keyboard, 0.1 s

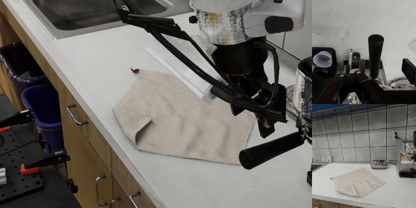R 141 412 621, 26 95 17, -51 -1 86, 62. Camera 858, 0 53 85, 100 0 0

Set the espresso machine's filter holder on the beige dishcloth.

-
